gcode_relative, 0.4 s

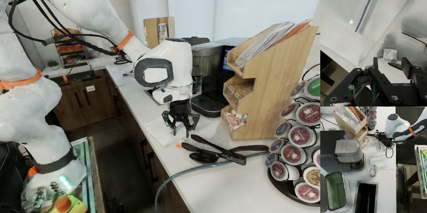R 447 -138 361, 0 0 -100, 69 -73 0, 46. Camera 199 -551 762, 34 80 -49, 90 -43 -10

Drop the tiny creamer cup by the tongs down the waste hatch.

G91 G1 X0.9 Y-0.2 Z-13.5 A-0.3 B0.0 C-1.3 S46.4
